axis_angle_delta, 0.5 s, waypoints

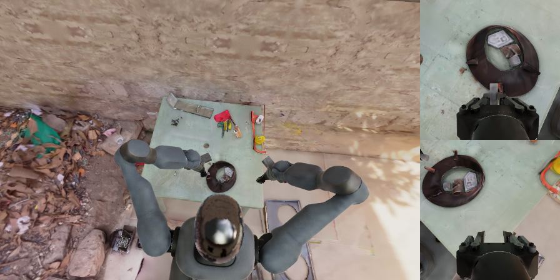R 435 -250 127, 19 17 -97, 68 -73 0, 39. L 454 82 68, 12 -23 -97, -88 -47 1, 17. Camera -87 25 1430, 51 4 -86, 10 -99 2

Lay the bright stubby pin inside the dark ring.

right position: 0.0 0.0 0.0; rotation: -0.73 -0.66 -0.16 0.1; gripper: 3.8
left position: 1.9 -6.7 -0.4; rotation: 0.01 -0.01 1.00 33.3; gripper: 0.0
